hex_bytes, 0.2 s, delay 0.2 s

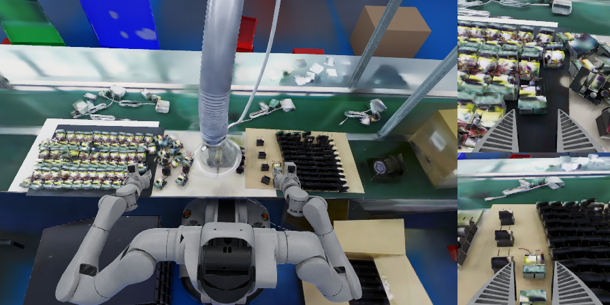R 278 1154 653, 1 64 77, 100 0 -1, 53. L -404 1212 656, -11 70 70, 99 0 15, 55. Camera 1245, 2 84 54, 100 -2 0

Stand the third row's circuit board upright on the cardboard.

8008008008008008008BB8347FD82B8078047E694C
